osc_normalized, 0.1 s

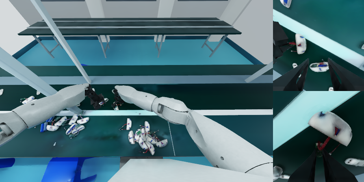R 564 209 21, 0 3 -100, 53 85 3, 17. L 512 366 91, -8 -24 -97, -44 88 -18, 55. Base. Head 0 54. Camera 160 59 791, 58 0 -81, 0 -100 0

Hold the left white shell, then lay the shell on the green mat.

[0.000, 0.000, 0.000, 0.000, 0.000, 0.000, 0.67, 0.000, 0.000, 0.000, 0.000, 0.000, 0.000, -0.24, 0.000, 0.000, 0.000, 0.000, 0.000]
